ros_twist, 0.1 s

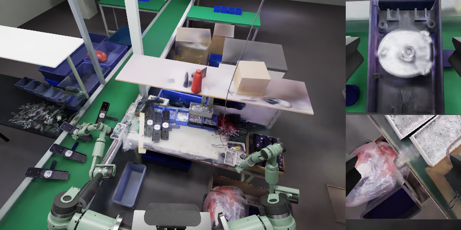R 407 -457 124, 27 0 -96, 62 -77 17, 75. L 667 758 60, 23 79 -57, 96 -29 0, 74. Camera -108 5 1244, 63 0 -77, 2 -100 2

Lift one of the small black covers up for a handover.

right_twist: {linear: {x: 0.000, y: 0.000, z: 0.000}, angular: {x: 0.00, y: 0.00, z: 0.00}}
right_gripper: {position: 0.075}
left_twist: {linear: {x: -0.007, y: -0.018, z: 0.032}, angular: {x: 0.00, y: 0.00, z: 0.00}}
left_gripper: {position: 0.075}
